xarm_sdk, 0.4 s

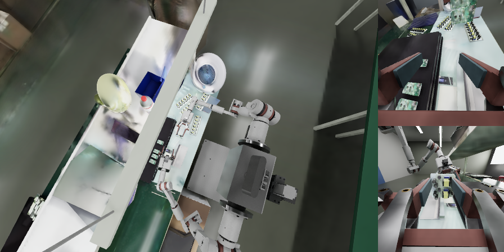R 438 -143 178, 0 100 1, 100 0 0, 41. L 485 -7 136, 22 -80 -56, -97 -11 -22, 68. Camera 292 60 1418, 8 -23 -97, -93 -36 0
right.set_servo_cartesian([438.3, -143.3, 178.2, -13.2, -89.5, -76.9])
right.set_gripper_position(444)
left.set_servo_cartesian([485.2, -7.0, 135.5, -158.2, -53.2, -101.5])
left.set_gripper_position(742)

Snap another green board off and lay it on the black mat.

right.set_gripper_position(0)
left.set_servo_cartesian([450.4, -52.4, 146.8, -165.4, -80.2, -101.2])
left.set_gripper_position(752)
